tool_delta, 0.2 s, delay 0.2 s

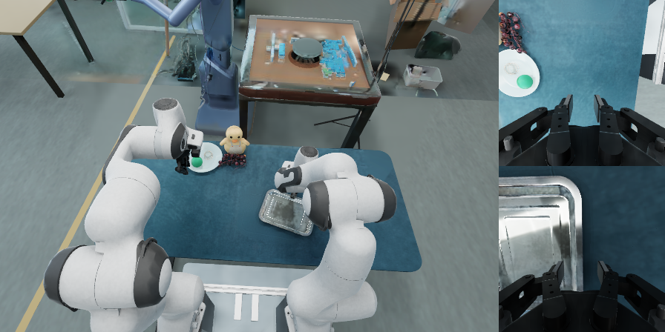R 241 1150 629, -1 100 0, 36 1 93, 47. L -231 874 582, 0 100 -1, -5 -1 -100, 30. Camera 1212, 2 83 56, 100 -2 0

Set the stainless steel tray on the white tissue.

R498497503500498499500 L500500500500500500499
